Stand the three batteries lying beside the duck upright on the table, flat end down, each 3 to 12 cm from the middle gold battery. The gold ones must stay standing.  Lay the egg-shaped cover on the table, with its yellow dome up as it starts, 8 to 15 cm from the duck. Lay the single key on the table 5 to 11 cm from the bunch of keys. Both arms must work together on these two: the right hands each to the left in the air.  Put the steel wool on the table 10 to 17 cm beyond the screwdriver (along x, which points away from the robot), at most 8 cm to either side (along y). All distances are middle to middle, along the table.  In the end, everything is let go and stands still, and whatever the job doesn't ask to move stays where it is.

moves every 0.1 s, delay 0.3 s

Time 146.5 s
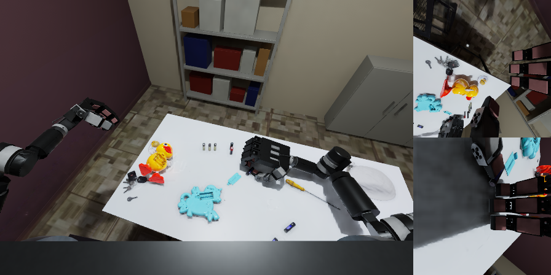C551 R548680353420532449447505585015e631643275 L402635376583503555540426445076e338635262 E500550

R487485505519492491500
R485486505521491489500
R485487506522491489500
R485488506522491489500
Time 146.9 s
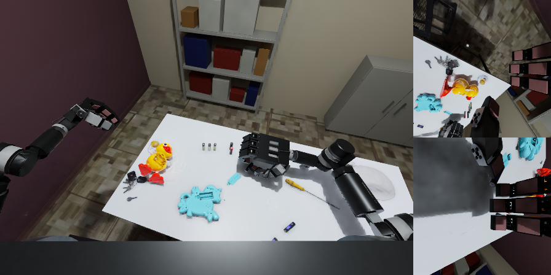C551 R545673355427547451442496581015e633642275 L402635376583503555540426445076e338635262 E500550

R485490505522492489500
R485492505522491489500
R485494504521491489500
R485496505522492489500
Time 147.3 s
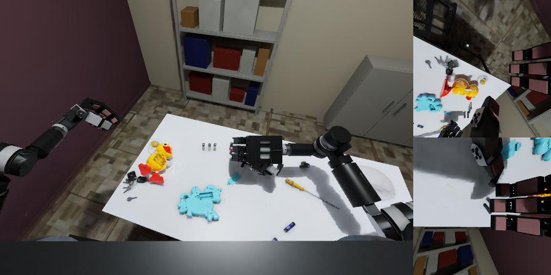C551 R539668357444574463430481568015e632639281 L402635376583503555540426445076e338635262 E500550

R485499505522491489500
R485500505521491489500
R485502505521491488500
R484504504522491488500
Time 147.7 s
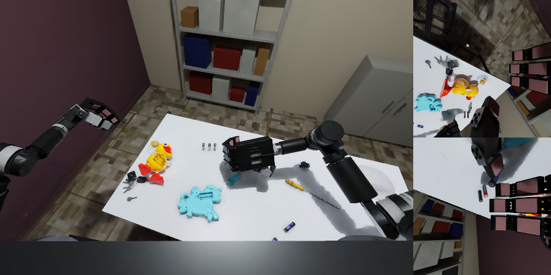C550 R533666362463592486417474549015e631637289 L402635377583503556540426445076e339635263 E500550

R485505505521492490500
R486505505520492490500
R491511506513495493500
R496517508506497497500
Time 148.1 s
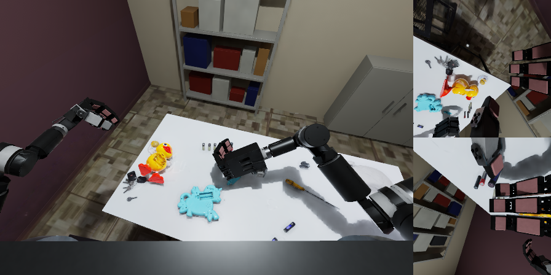C550 R526667364480597515407476528015e628635293 L402635377583503556540426445076e339635263 E500550

R499517507502499498500
R500514504
R500510502
R500508500
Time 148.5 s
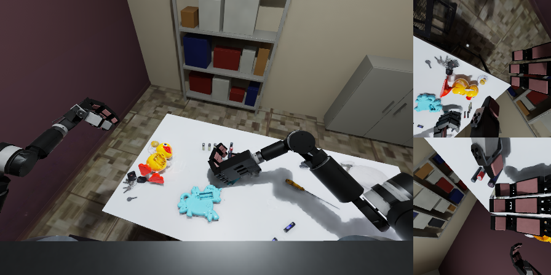C551 R522672365487594531404480518015e624635291 L402635376583503555540426445076e338635262 E500550

R500504500
hold
hold
hold
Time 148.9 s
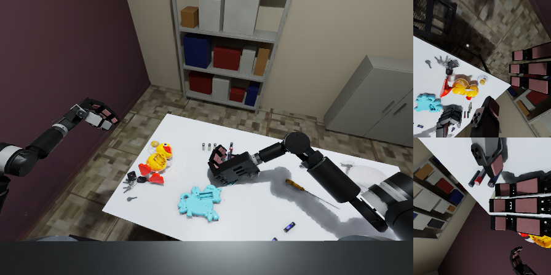C551 R522676366487594531404481518015e623635291 L402635376583503555540426445076e338635262 E500550

R500501499500500500516
R501501499500500500516
R501500499
R500499498
R500499495
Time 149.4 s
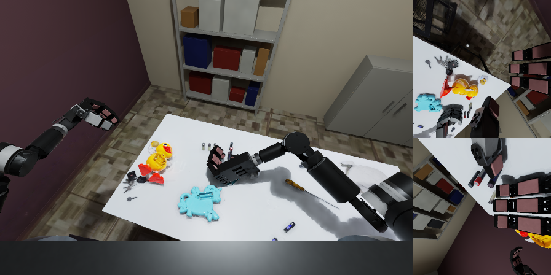C551 R522677366487594531404481518030e623635291 L402635376583503555540426445076e338635262 E500550

R501498492
R502490487
R502482483
R511470479
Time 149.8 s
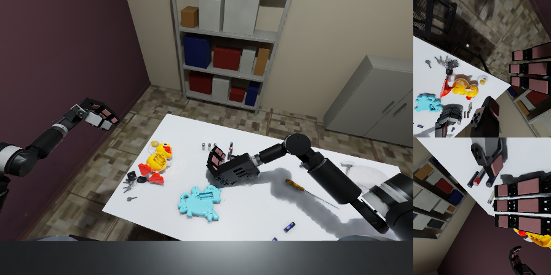C551 R522676364487594530404481518031e624636290 L402635376583503555540426445076e338635262 E500550

R519459476
R527468467
R534480456
R535487454
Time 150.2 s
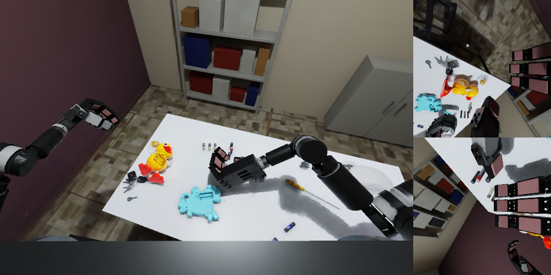C551 R526665356487595530404481519031e630637286 L402635376583503556540426445076e338635262 E500550

R534488457
R524492470
R515496482
R507498492
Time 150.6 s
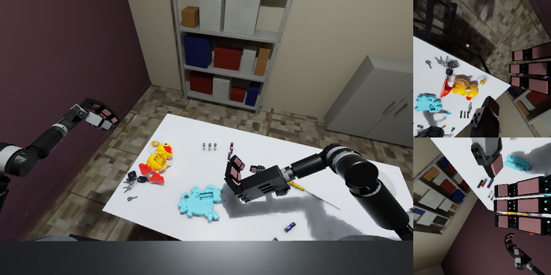C551 R540656337487594530404481518031e645639276 L402635376583503555540426445076e338635262 E500550

R502500499
hold
hold
hold
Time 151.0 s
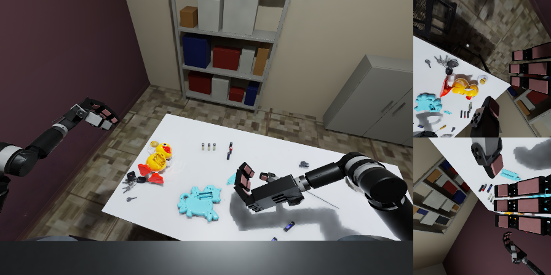C550 R546655333487594530403481518031e652639273 L402635377583503556540426445076e339635263 E500550

hold
hold
hold
hold
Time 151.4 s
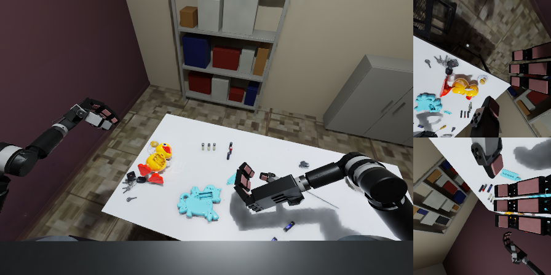C550 R546654333487594531403481518031e652639273 L402635377583503556540426445076e339635263 E500550

hold
hold
hold
hold
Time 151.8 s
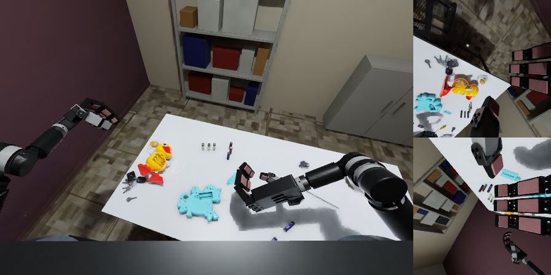C550 R546655333487594531403481518031e652639273 L402635377583503556540426445076e339635263 E500550

hold
hold
hold
hold
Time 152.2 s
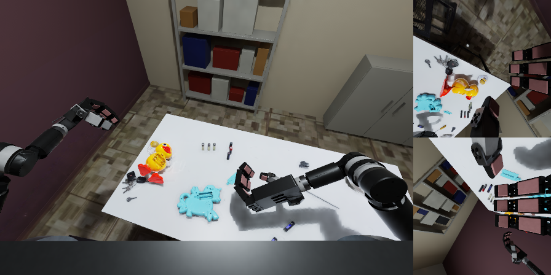C550 R546655333487594531403481518031e652639273 L402635377583503556540426445076e339635263 E500550

done
